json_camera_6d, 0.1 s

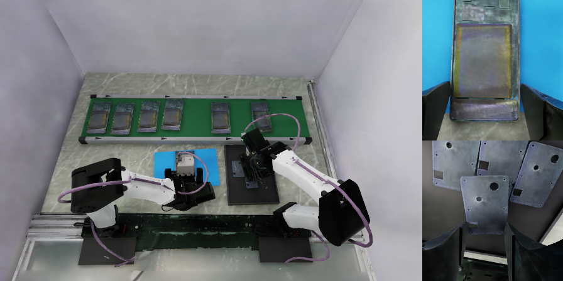R 161 138 972, -10 26 96, 96 -23 16, 44. L -102 151 989, -8 -42 90, 100 -3 8, 80. Camera 962, 3 -49 -87
{"right": {"position": [0.161, 0.138, 0.972], "rotation": [-0.260, -0.938, 0.227, 0.960, -0.227, 0.161], "gripper": 0.044}, "left": {"position": [-0.102, 0.151, 0.989], "rotation": [0.010, -0.907, -0.422, 0.997, -0.026, 0.078], "gripper": 0.080}}

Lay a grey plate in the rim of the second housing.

{"right": {"position": [0.131, 0.117, 0.972], "rotation": [-0.426, -0.885, 0.190, 0.893, -0.377, 0.247], "gripper": 0.037}, "left": {"position": [-0.100, 0.153, 0.990], "rotation": [0.002, -0.913, -0.407, 0.997, -0.029, 0.069], "gripper": 0.062}}
